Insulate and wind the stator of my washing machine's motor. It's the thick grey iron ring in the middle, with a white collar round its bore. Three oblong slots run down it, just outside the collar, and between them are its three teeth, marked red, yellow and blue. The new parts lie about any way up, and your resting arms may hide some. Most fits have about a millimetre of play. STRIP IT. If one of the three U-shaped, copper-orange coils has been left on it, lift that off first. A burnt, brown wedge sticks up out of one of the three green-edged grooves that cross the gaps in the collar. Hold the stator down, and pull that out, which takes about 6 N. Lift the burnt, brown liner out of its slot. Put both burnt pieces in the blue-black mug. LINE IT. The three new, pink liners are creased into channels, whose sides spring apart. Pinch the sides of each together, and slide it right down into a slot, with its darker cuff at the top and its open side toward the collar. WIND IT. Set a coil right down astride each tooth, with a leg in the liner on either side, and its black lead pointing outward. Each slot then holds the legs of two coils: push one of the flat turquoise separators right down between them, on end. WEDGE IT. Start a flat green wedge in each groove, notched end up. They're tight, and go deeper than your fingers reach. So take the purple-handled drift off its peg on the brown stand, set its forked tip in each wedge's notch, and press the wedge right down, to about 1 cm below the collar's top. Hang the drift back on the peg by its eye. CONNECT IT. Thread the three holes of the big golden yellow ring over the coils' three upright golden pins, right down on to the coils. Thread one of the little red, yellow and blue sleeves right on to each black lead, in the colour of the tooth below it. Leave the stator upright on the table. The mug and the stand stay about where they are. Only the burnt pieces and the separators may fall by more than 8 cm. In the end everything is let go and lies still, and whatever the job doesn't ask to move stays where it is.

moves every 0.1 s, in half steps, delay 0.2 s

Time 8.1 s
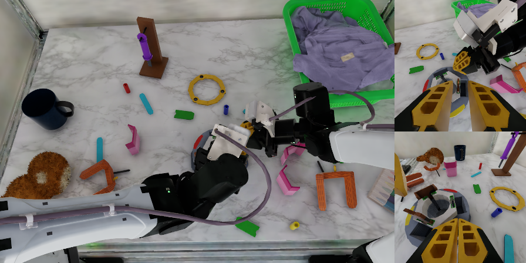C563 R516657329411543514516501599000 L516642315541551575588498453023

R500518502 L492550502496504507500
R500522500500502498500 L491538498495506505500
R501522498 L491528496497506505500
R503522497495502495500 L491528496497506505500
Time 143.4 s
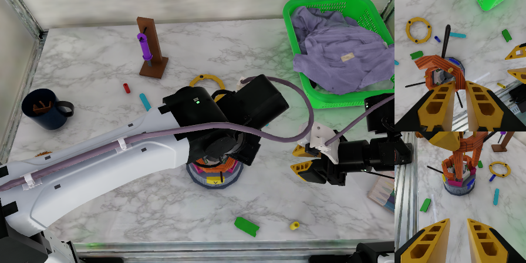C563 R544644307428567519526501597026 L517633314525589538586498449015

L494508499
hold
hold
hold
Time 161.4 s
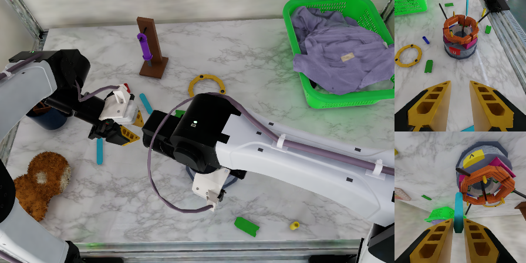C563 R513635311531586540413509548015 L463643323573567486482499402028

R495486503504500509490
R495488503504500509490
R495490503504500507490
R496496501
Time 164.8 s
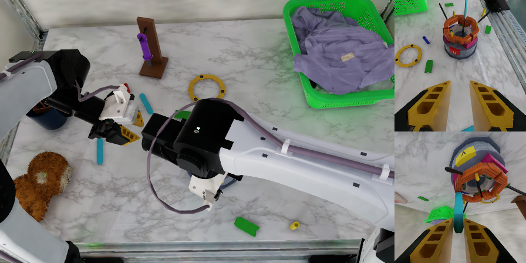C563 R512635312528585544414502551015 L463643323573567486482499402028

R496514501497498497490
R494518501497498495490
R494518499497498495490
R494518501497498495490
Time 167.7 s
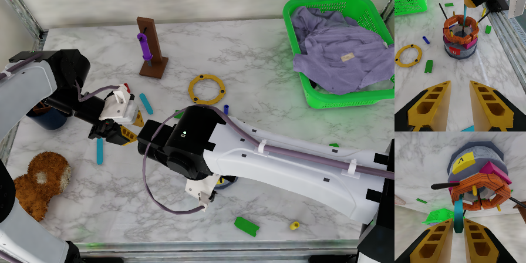C563 R510643313531585543414506550015 L463643323573567486482499402028

R503526497506504515490
R503512497506504515490
R501504496503504514490
R499500496501504512490
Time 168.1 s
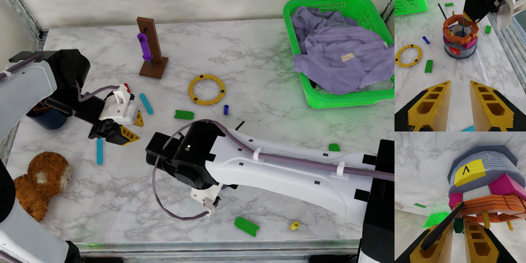C563 R512650312531584545414505550015 L463643323573567486482499402028

R497500497500504510490
R497500497500504508490
R497500497500504508515
R499500496500504508515
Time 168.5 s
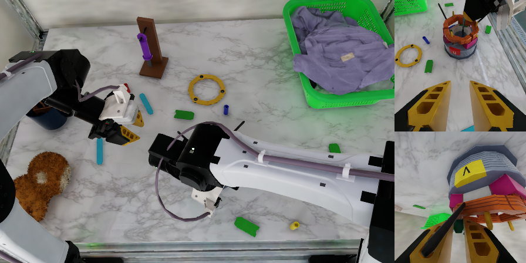C563 R512650312530584545413504550015 L463643323573567486482499402028

R499500496500504508513
R500492498499504506500
R500488500501502506500
R500488500
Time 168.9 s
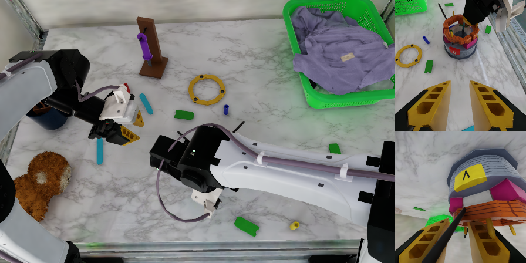C563 R512652312529585544414502551029 L463643323573567486482499402028

R502490501
R502494501
hold
hold
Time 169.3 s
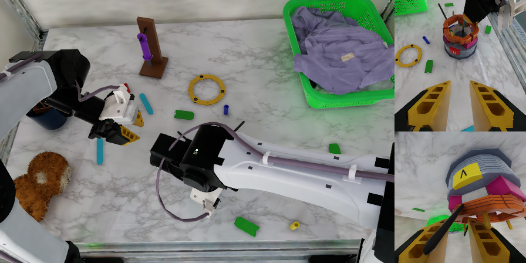C563 R512650312527585545414500551029 L463643323573567486482499402028

hold
R505484495499502496500 L493500489502496500500
R509468488497502495500 L487500478502492500500
R495444487500506500500 L472502451500474500500
R479422489502508510500 L457496432500458502500
R452424513511540537500 L449492413500442500500
R437438537516570560500 L449492411500436500500
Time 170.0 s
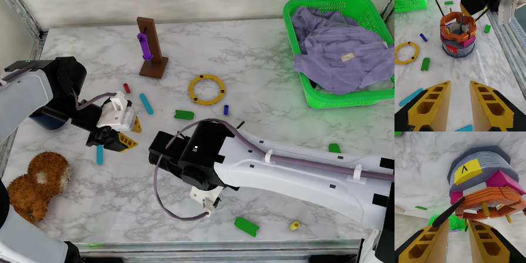C563 R510644311526585545416498553029 L459644316574567492491498400028

R424454561517590574500 L461498431500444498500
R417474575512598577500 L473502453500458498500
R415488584508596576500 L486504483500474498500
R409488585506594581500 L492508494497486497500
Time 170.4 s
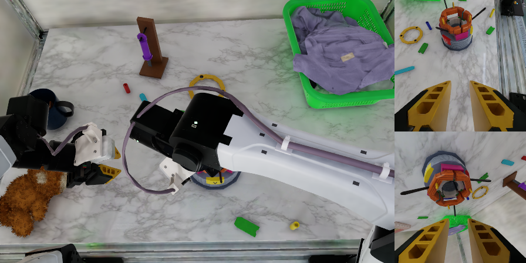C563 R499631319510587548446464576029 L453642303572568515519501402028

R397496588506590587500 L498508500498492499500
R386506594508588595500 L498508500500494498500
R376538601507584601500 L500508500
R365562607506582605500 L500506498
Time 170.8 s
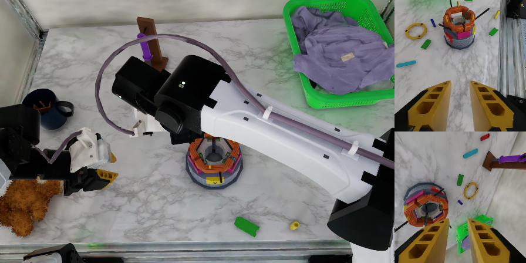C563 R488627331497587550502450587029 L452642302572568518524500403028

R367584609504578606500
R375604605499576603500
R384618601494570598500
R388616600494564596500
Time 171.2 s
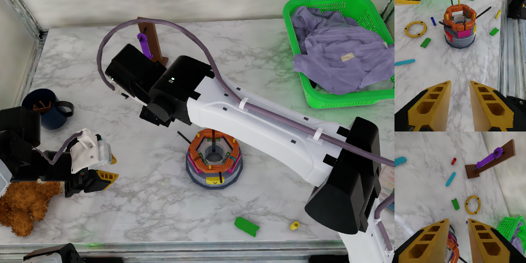C563 R474637344481580556556462574029 L452643302571568519525500403028

R402616591494552581500
R418616581495542567500
R443602556498528544500
R460584538501516529500
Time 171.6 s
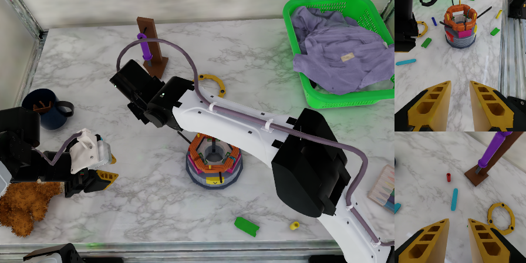C563 R462656355471575560583490554029 L452643302571568519526500403028

R469546528503508520500
R474524522506504515500
R480524519505502511500
R484528518504502507500
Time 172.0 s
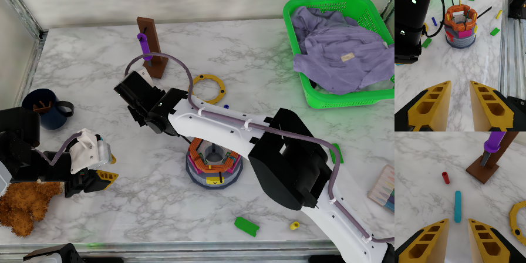C563 R459663357468573560587498549029 L452643302571567519526500403028

R485530516504500507500
R487530515503500505500
R489528515
R494522510
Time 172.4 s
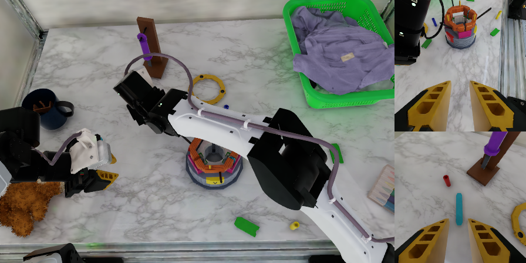C563 R458664358467572561588499548029 L452643302572567519526500403028

R496508507
R497494505
R497490503
R500492500
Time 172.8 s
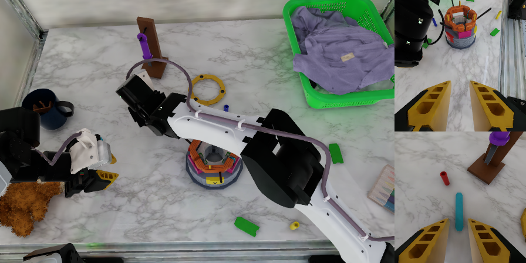C563 R458668359466571562588500548029 L452643302572567519526500403028

R502494500
R501496498
R502496500
R502496500
R502496500
R502496500
R501496498
R500496498
R501496498
R500496498
R500506500
R499514504500502502500
R499524504
R499534506
R499536504
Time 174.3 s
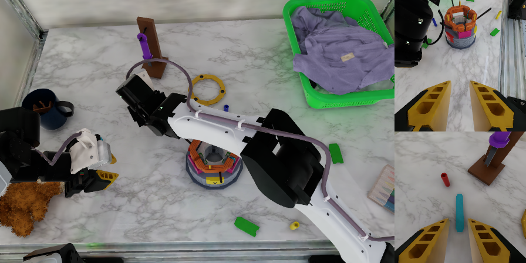C563 R457668359466571562588500548029 L452643302572567519526500403028

R499536504500500500500
R499534502
R499532502
R500532502
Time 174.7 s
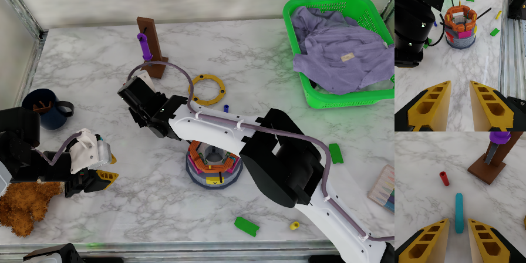C563 R457669360465570562588501548029 L452643302572567519526500403028

R500532502
R502532501
R502532501
R502530500
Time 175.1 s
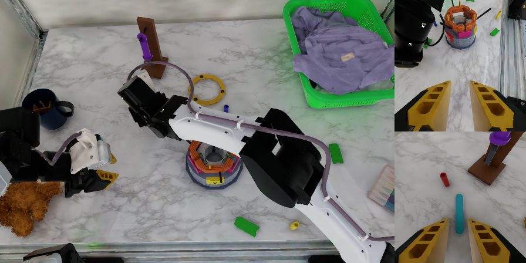C563 R457669360465570563588501548029 L452643302572567519526500403028

R500522498
R500510500
hold
hold
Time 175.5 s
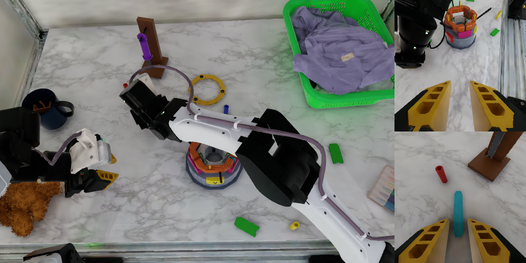C563 R458672360466571562588501548029 L452643302572567519526500403028

R500502498498500499471
R500502498498500499471
R500502498500500498487
R502502500500500498487
